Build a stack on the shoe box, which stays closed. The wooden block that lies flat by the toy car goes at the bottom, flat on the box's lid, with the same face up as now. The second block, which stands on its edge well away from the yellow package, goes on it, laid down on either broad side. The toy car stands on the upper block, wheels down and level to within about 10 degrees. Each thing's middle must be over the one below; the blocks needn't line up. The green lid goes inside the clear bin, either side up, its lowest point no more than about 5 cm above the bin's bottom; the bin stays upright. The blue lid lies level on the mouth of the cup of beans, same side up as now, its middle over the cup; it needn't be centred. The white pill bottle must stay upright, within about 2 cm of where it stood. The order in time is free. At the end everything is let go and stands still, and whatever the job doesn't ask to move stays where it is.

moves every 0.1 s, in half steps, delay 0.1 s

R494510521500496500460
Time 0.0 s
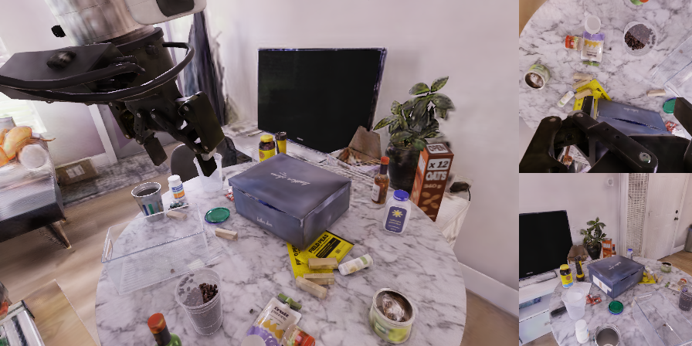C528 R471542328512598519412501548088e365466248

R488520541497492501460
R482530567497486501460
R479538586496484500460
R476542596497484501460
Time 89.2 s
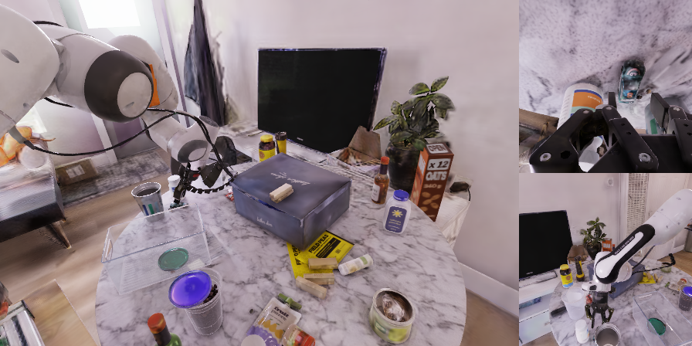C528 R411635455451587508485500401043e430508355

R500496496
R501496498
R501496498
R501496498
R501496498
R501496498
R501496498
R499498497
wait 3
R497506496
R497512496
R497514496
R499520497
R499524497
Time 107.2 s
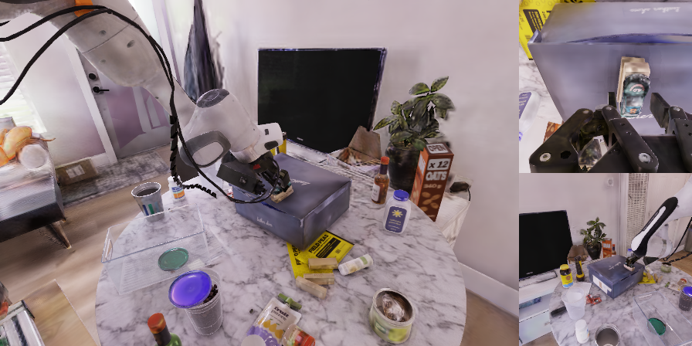C528 R508601414541585533432504573046e419476339

R478404491500500504540
R470408485499498506532
R466428478499498506523
R468446475497500505514
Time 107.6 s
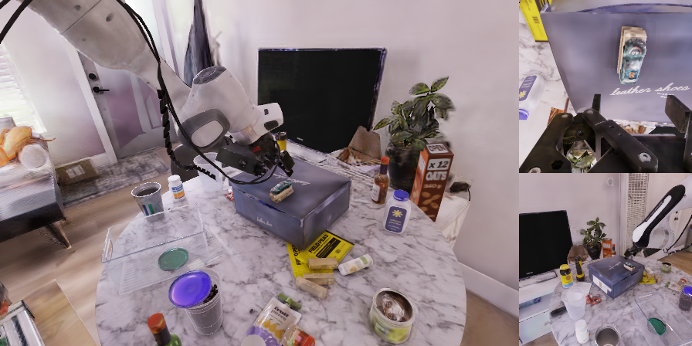C528 R508588415541584535431504573082e413471336

R472464475497500505505
R475474478497500505500
R476482481497500505500
R480484483497500505500
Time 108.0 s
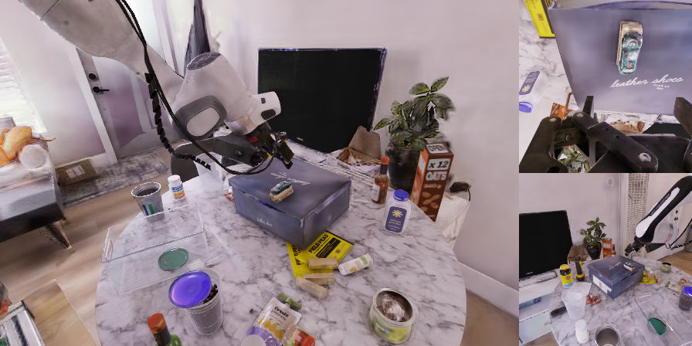C528 R507584413541584534432504573088e410468333

R480488486
R480490487
R481492488
R481494488
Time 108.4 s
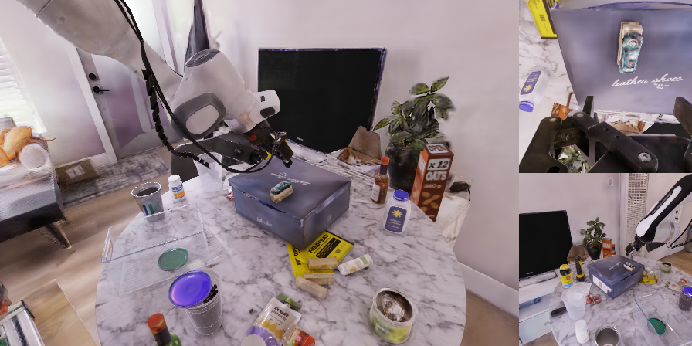C528 R507583413541585534432504573088e409467333

R481494488
R481494488
R484492492
R488494494
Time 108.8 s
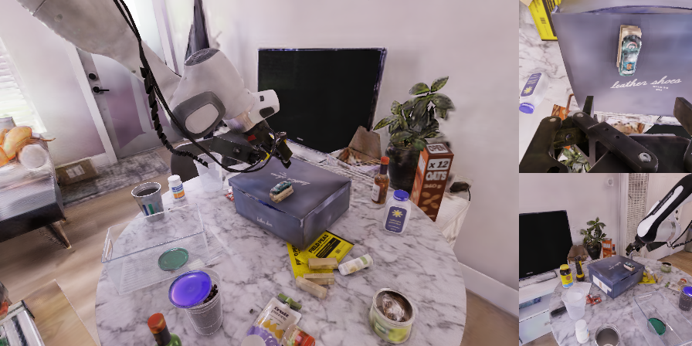C528 R506583412540585533432504573088e409467332

R493496496
hold
hold
R504502502
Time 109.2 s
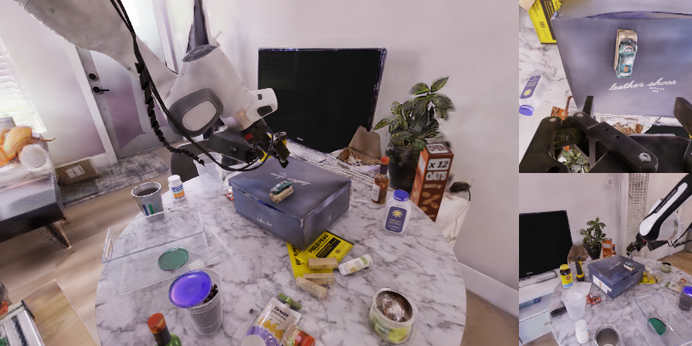C528 R504582411539586534431502573088e408465330

R504502502
R505502503
R505502503
R505502503
R505502503
R505502503
R504502505
R504502505
R505502503
R505502503
R505502503
R504502505
R504500505
R503500504
hold
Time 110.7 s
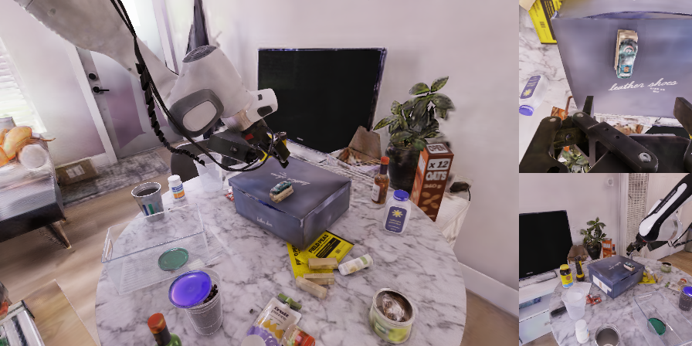C528 R505582412539586533431503573088e408466331

hold
hold
hold
hold
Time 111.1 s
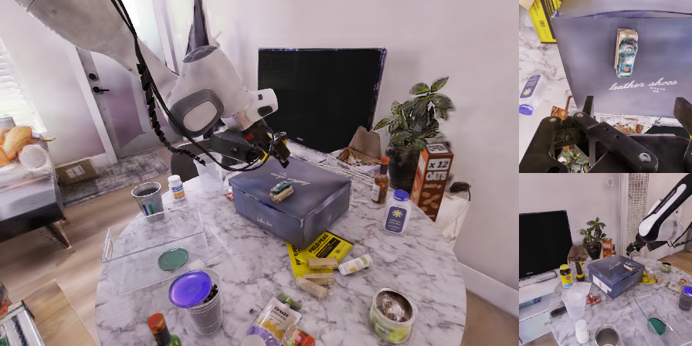C528 R505582412539586533431503573088e408466331

hold
hold
hold
hold
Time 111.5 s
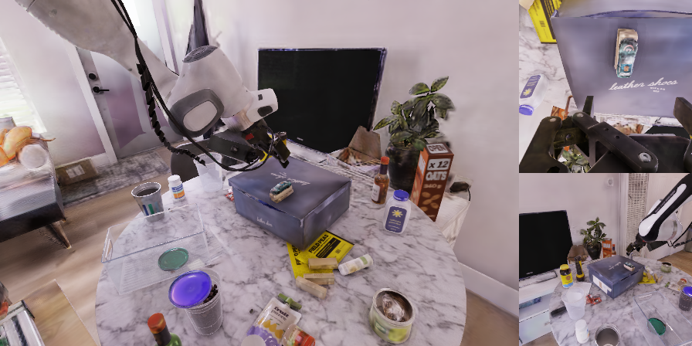C528 R505582412539586533431503573088e408466331

hold
hold
hold
hold
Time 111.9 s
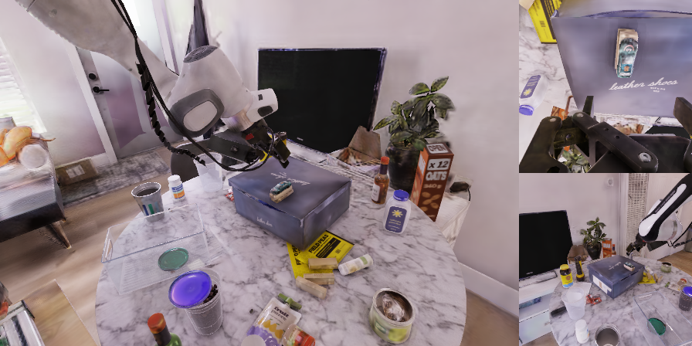C528 R505582412539586533431503573088e408466331

done
